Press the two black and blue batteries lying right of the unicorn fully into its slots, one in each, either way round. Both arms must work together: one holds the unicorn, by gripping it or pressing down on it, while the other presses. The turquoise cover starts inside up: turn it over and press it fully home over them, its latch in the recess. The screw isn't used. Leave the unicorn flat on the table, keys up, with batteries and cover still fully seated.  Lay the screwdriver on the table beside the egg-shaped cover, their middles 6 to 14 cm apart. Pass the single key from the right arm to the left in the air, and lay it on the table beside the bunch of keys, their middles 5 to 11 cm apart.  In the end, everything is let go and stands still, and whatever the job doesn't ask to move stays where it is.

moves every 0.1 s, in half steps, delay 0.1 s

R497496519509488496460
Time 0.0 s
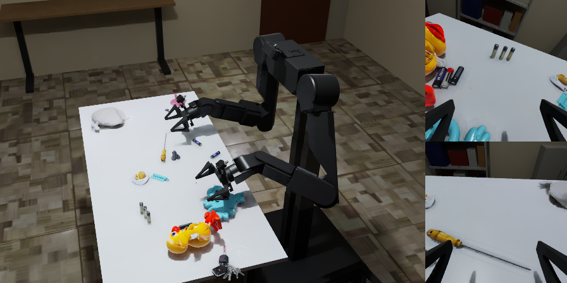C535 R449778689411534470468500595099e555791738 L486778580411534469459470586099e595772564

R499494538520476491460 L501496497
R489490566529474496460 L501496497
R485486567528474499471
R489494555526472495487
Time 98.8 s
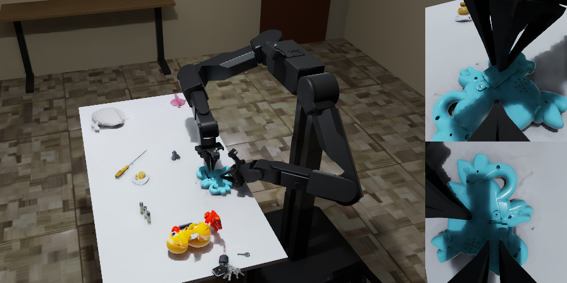C535 R496788620508597477404501472009e472725705 L505792615419547536541501591000e609761556

R494492501 L521558487495498483500
R494492501 L521556487496498484500
R494492501 L521558487496498484500
R494494502 L521558487497498482500
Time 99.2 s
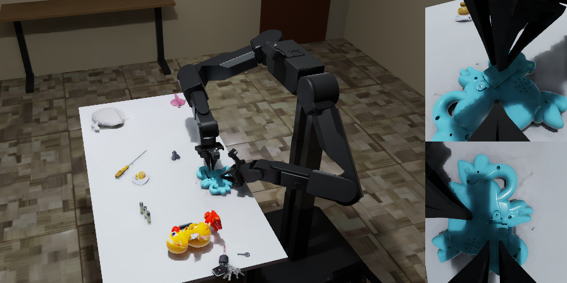C535 R496788620508597476404501472010e472724705 L505792615419547536541501591000e609761556

R498508501 L521558487497498482500
R501522502 L521558487495498483500
R502530504 L521556487496498484500
R500532504 L521556487496498484500
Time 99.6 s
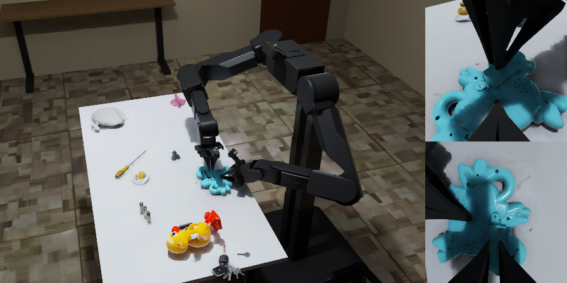C535 R495787619508596474404500472010e472724706 L505792615419547536541501591000e609761556

R500536504 L521558487497498482500
R502540506 L521558487497498482500
R505538511 L521558487495498483500
R506536515 L521558487495498483500
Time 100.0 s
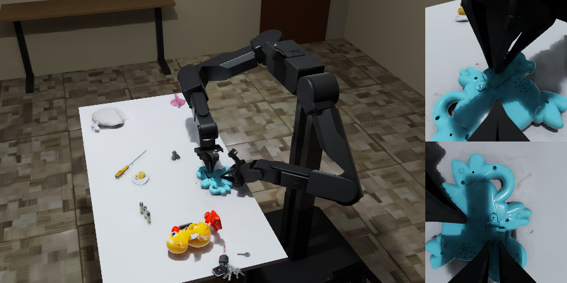C535 R495790619507596474404500472010e472725706 L505792615419547536541501591000e609761556

R504528514 L521556487496498484500
R503528516 L521556487496498484500
R503532518 L521558487497498482500
R504534520 L521558487497498482500
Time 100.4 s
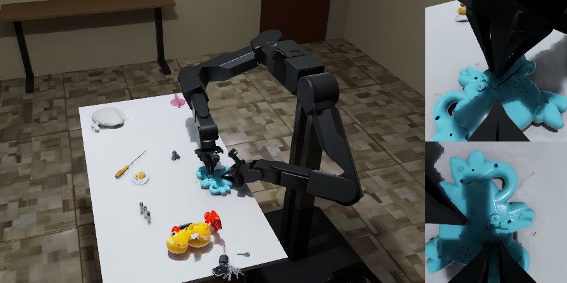C535 R495792619507596473404499472010e472727706 L505792615419547536541501591000e609761556

R508536523 L521556487496498484500
R508536523 L521556487495498483500
R508538525 L521558487495498483500
R508538525506502499500 L521556487496498484500
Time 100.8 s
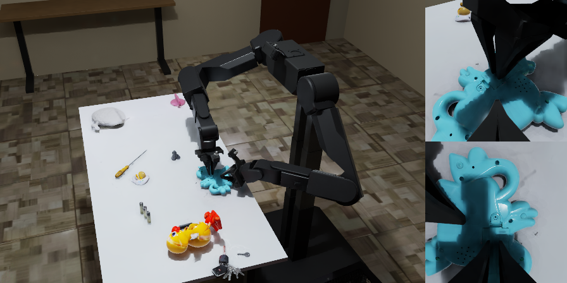C535 R495793620507596472404498472010e472727707 L505792615419547536541501591000e609761556

R508538525508500499500 L521558487497498484500
R508536525508500499500 L521558487497498482500
R508536523508500499500 L521558487495498483500
R508536523508500499500 L521558487495498483500
R508536523508500499500 L521558487495498483500
R508536523508500499500 L521556487495498483500
R508536523508500499500 L521556487497498484500
R506524515508500499500 L512538493497498484500
R504512505508500499500 L505520496495496483500
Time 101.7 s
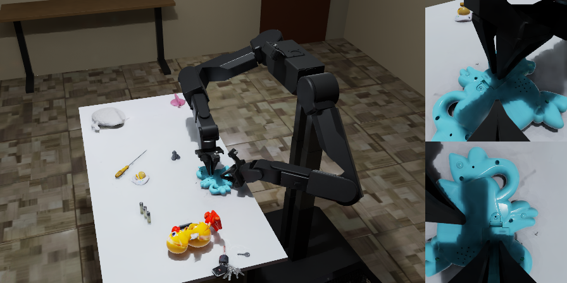C535 R495793620506596471404498472010e473728707 L505792615419547536541501591000e609761556

R502502499508500499500 L500506500496498486500
R499494492 L495494504499498492500
R497474499504498500500 L499470492503502497500
R497454503505494502500 L503446481505506502500
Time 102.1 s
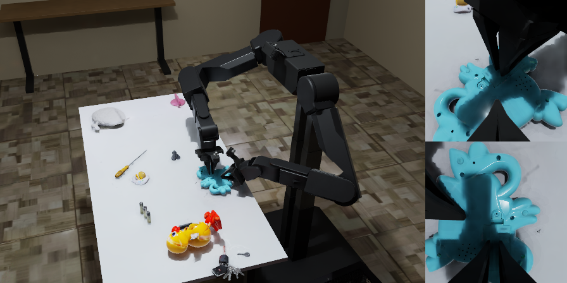C535 R496793621508597476404501472010e472727707 L506792615424554535541498591000e608760555

R489456509507484506540 L509444449503510507500
R488472512508476508540 L507448425507514510500
R484490520512478508540 L513468412506512508500
R483496522517480508540 L506476413507510506500
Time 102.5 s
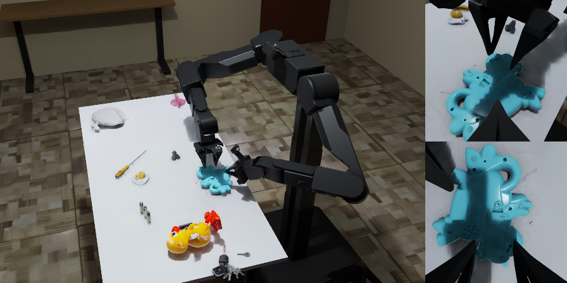C535 R495785623507598481408499460048e471720706 L510782610427548549551492585000e611749548

R481496517515482509540e496452480 L501478426507508501500
R485496511509486507530e497452477 L497480436503506503500
R491496508509488507514 L490478446502506506500
R500500500506492504505 L489484459
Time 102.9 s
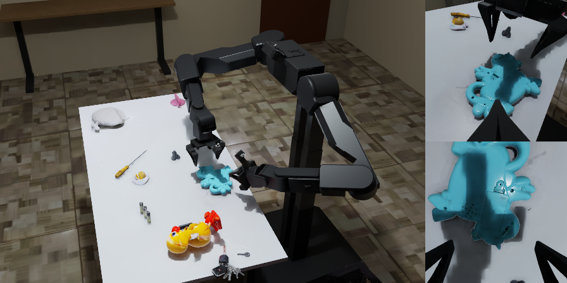C535 R491783628504599490413499450096e470712705 L513778600431542559559487579000e614736542

R504510498508490503500 L482482468502500504540
R500514500508488503500e503478471 L483476481506504504540
R497514499506490504500e505474470 L479476476502504506540
R494510501507490506500 L481480476502502506540
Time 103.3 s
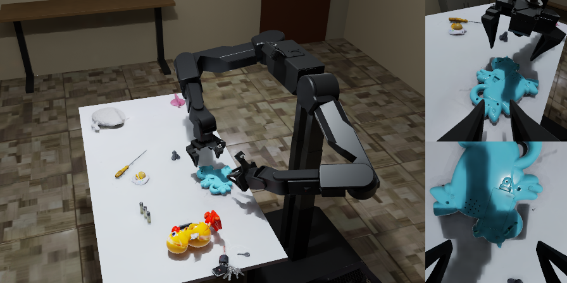C535 R491784629503600494417500444099e470709702 L513775598433539563563484576035e613734541

R497512499506490504500 L482482477504502505540
R497516499506490504500 L482482479502502504540
R497514497507490506500 L481482480502502504527
R494510496505494507500 L485484485502502504513
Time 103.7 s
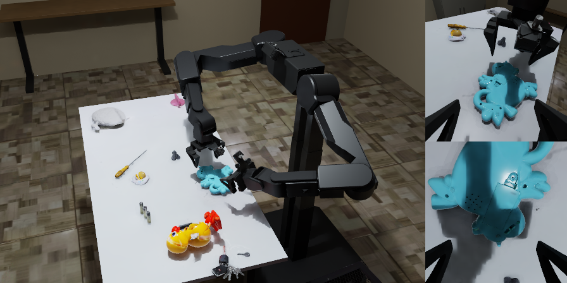C535 R491786630503600498421501439099e470707700 L511772596435536567566483573091e612733540

R497506493502496506500e505486481 L485492485
R498504494e503488486 L489496489
R498502496 L491494493
R502504495 L492494492
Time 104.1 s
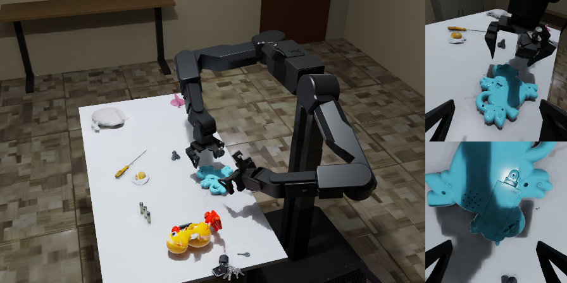C535 R490786630501600499422500438099e471705698 L510771595435535568567484572099e611733540

R502504495 L492494492
R502504495 L492496492
R499504498 L494498496
hold
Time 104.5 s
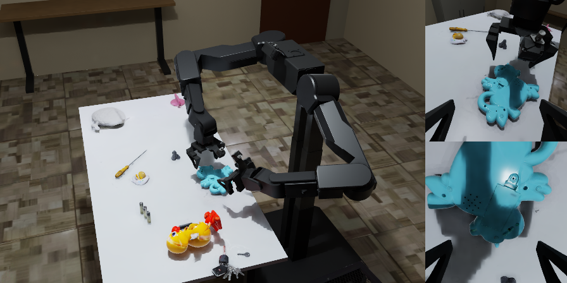C535 R491786629501600500422500437099e471705697 L510771594435535567567484573099e611733540

hold
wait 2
R500520500499502498500
R502536499
R501532502
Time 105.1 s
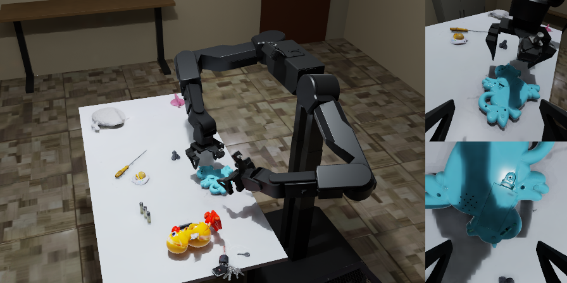C535 R489787629499600499422498437099e471706697 L509771594435535567567484573099e611733540

R508532503
R506526499
R504524500
R508526503
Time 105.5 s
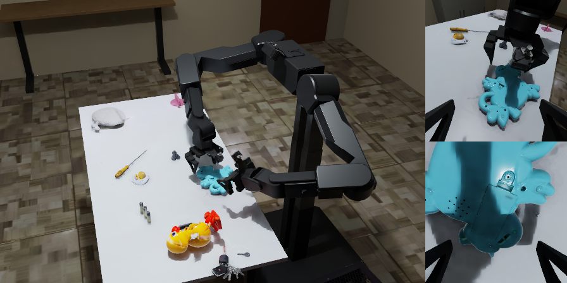C535 R489792629499600499422498438099e471708696 L509771594435535567567484573099e611733540

R506524504
R505522502
R505518502
R507518501
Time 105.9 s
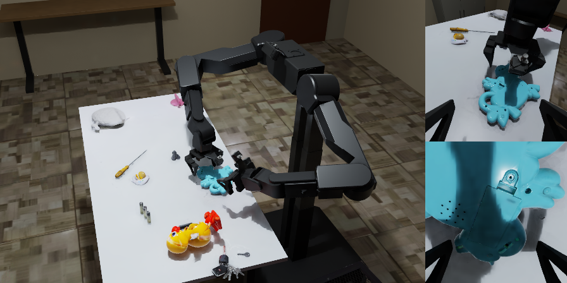C535 R489795629499600499422499438099e472710695 L509771594435535567567484573099e611733540

R507520501
R507518501
R508514503501500497495
R508508503501500497495
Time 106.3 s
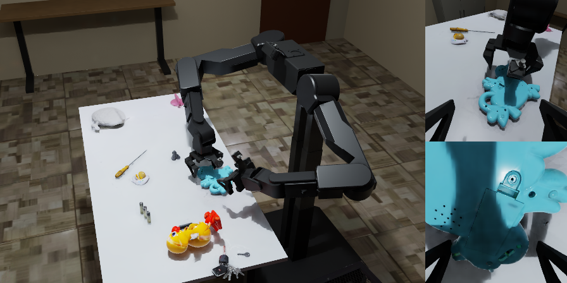C535 R489797629499600499421499438098e472712695 L509771594435535567567484573099e611733540

R505506502
R505506502
R507506501
R507506501
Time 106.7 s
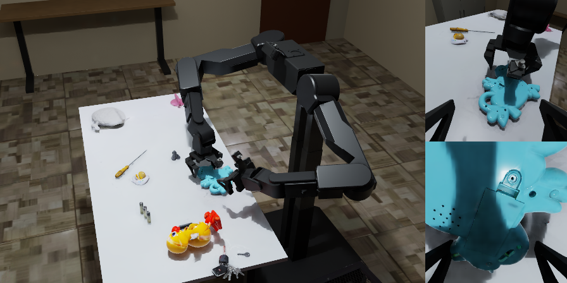C535 R489798629499600499421499438094e472712695 L509771594435535567567484573099e611733540

R507506501501500497471
R504502500499500498471
R503500501500502500483
R503500501500500500483
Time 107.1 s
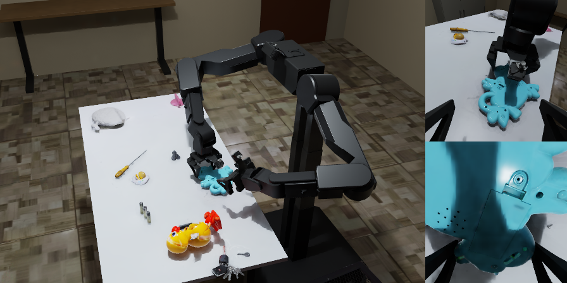C535 R489798629500600499422500438083e472713695 L509771594435535567567484573099e611733540

R503500501499500498483
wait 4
R496476502
R494452502
R490436498488500497490
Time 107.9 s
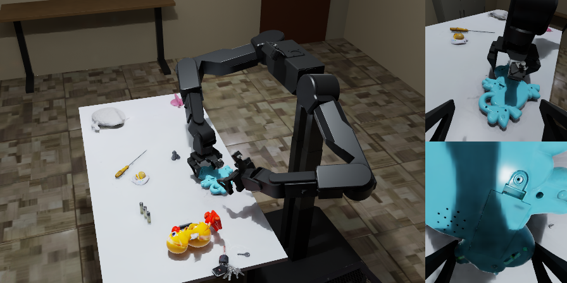C535 R491798629501600501421501438083e472712696 L509771594435535567567484573099e611733540

R476428495474500496490
R460430502465502493490
R458438505462502492490
R465442504461502490490
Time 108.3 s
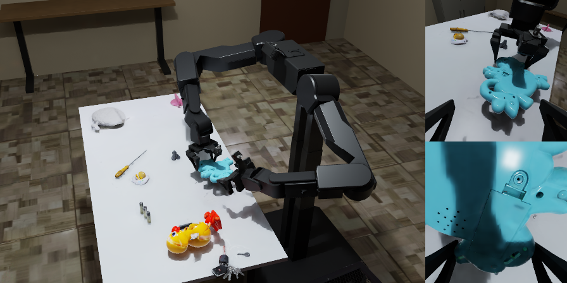C535 R489788629509598483422497438083e470709705 L509771594435535567567484573099e611733540

R470446502459502491490e495510587
R473450503459502491490e501520584
R474456505460502487490
R473466507462502488490
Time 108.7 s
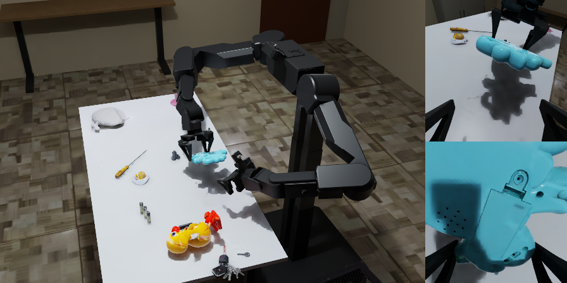C535 R484779628516588456421485441083e469711721 L509771594435535567567484573099e611733540

R465462504463504490490
R466470506467504490490 L481480512507506501500
R467478505471504493490 L462462527513514505500
R469484504475504493490 L447454533515516509500
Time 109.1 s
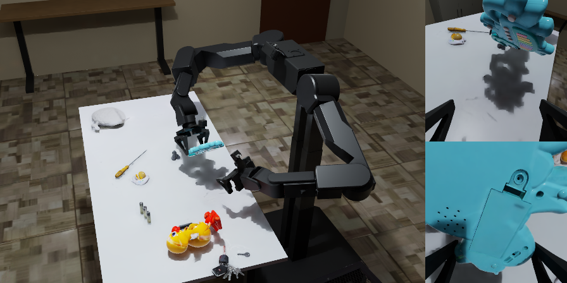C535 R481773629524573436420478444083e470715732 L508768595437534570569483570099e608734540

R470486506475504493490 L448460537518516506500
R466486506473504494490 L449462533515516505500
R466488508475506493490 L448460531513516505500
R465492509476506495490e514532527 L449460534515516505500
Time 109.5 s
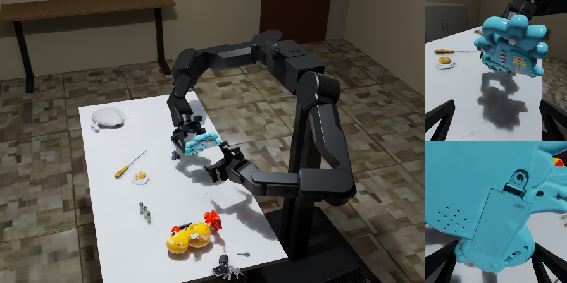C535 R478771629529558424419473448083e472720737 L498758601445523580578479559099e596741541

R467492505475504493490e514534522 L449460534515516505500
R467494505475506491490 L449462534515516505500
R464498507476506495490 L449460534515518505500
R465498509475506493490 L447460533515518505500
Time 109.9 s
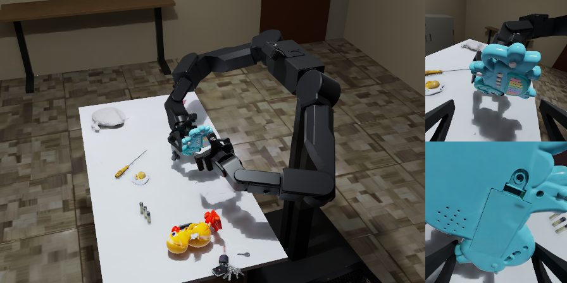C535 R476771629533541415417470454083e474726740 L489749608454513588585477547099e582744544

R466500508475506493490 L447462533515516505500
R466502506471504493490 L449474534514514503500
R465504504467504490490 L456486534512512502500
R470506500482506493490 L469496524509508501500
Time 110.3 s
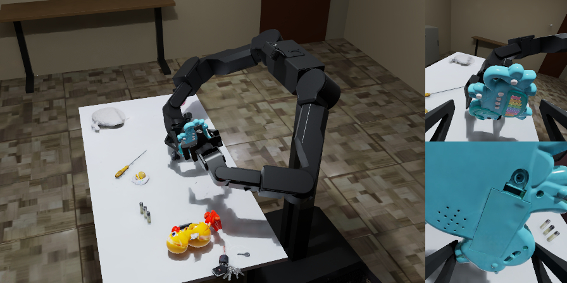C535 R472771630534520408414467461083e476732741 L480741614464502593591477535099e567745547

R480506498488504497490 L480500526
R490490491485500500490 L488506529
R489494489488500498490 L491502536
R489496494490500498490 L496498536
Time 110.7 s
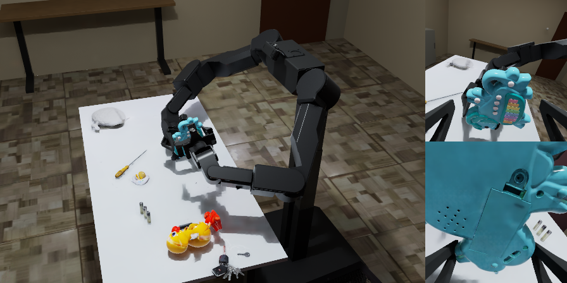C535 R469773631533509406412467466083e478735741 L475741618466500594591476533099e561747550

R489496494491502499490 L498500531
R491494493491500499490 L502498530
R494494492491500499490 L502496530
R492494491494500501490 L502496530
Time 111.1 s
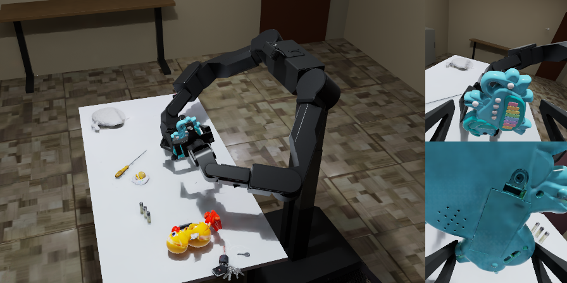C535 R467773631533504406411467468083e478737740 L474741621465500594591475534099e559748552

R493494494494500501490 L502496530
R493494494 L505496526
R495492493 L506496519
R497490493 L506498515e496496500
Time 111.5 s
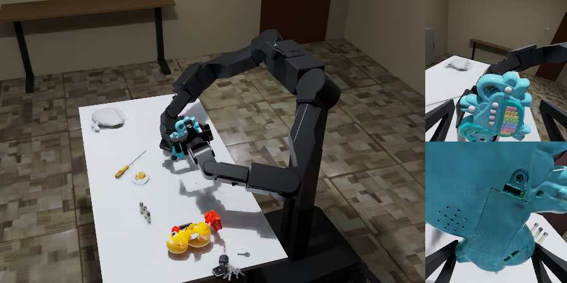C535 R467774631533501406411467469083e478738739 L473741624466500594591475533099e558749553

R497490493 L505498513
R497490493 L507502510
R496494495 L505500507
R497496499 L504498505
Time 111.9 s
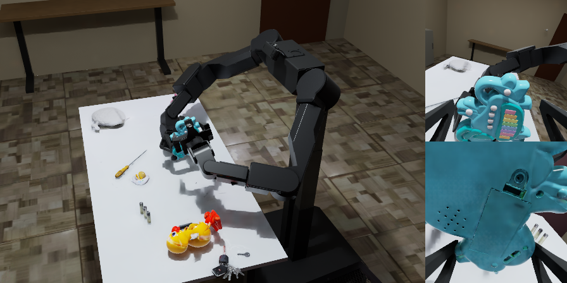C535 R467773631533501406411466469083e478738739 L473741625466499594591475532099e558748553

L504500505
L503500503
hold
hold
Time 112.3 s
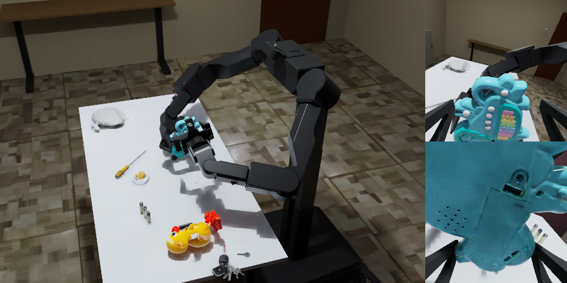C535 R467773630533501406411466469083e478738739 L474741625467499594592476532099e557749553

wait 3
L497498514499498503500
L495498528500496504500
L500492526
L501494528
L495496519
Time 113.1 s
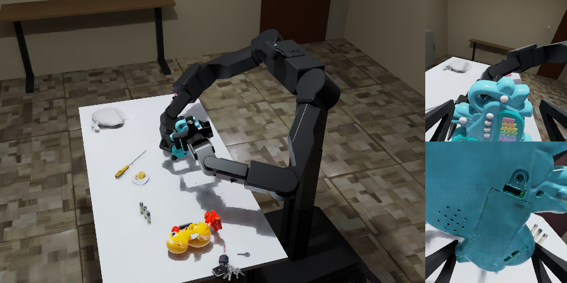C535 R467773630533501406411466469083e478738739 L473741629466500594591478534099e557750554

L495498515
L496496517
L495498515
L495498515
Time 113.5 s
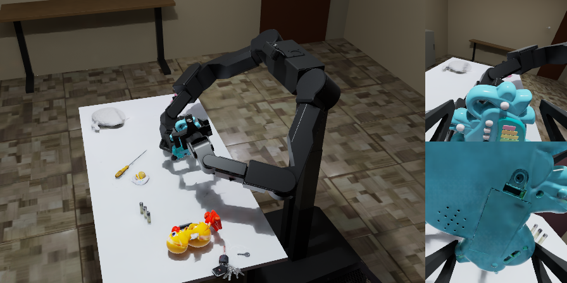C535 R467773630533501406411466469083e478738739 L472741631465500594591477534099e556750555

L496498517
L494498518
L494496518
L497496512
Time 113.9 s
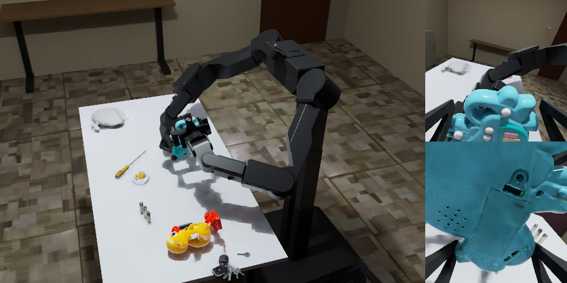C535 R467773630533501406411466469082e478738739 L471741634465500594591477534099e554751557

L499496507
L499498503
L499496503
L499498503
L500498504500498500466
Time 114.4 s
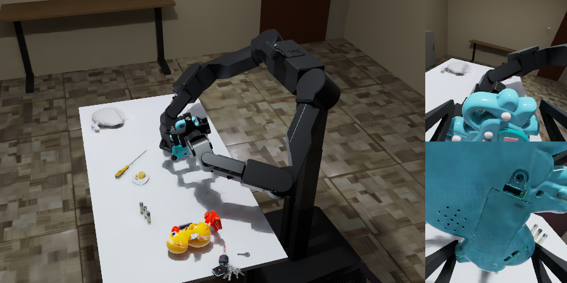C535 R467773630533501406411466469082e478738739 L471741634465500594591477534099e554751557

L500498504500500500466
L504498505501502502479
L500500500500500500484
L501500502502500499484
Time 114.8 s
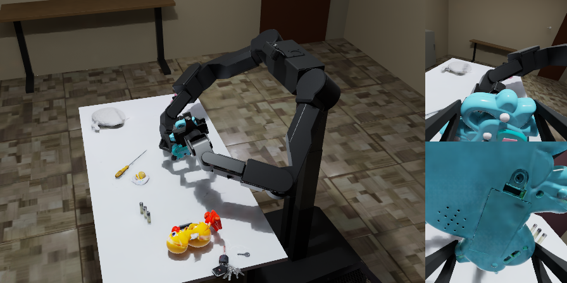C535 R466773630533501405411466469083e478738739 L471741635465500594591478534082e554752557

L500500500500500500484
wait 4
R500500500499500498518
R500500500499500498518
R500500500500500500516
hold
